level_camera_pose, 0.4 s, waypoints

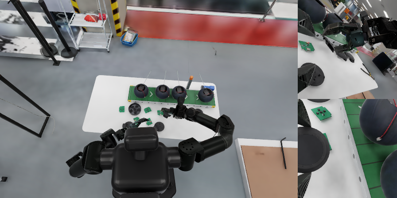R 164 1335 603, -35 86 38, 88 44 -18, 88. L 23 1276 479, 87 24 43, 18 66 -73, 59. Camera 1395, 1 88 48, 100 -1 0
R541834401465586538588544482088 L506819370587524543518566427059

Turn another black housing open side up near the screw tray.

R526821393424560527560580493078 L503814371594507534513583446058
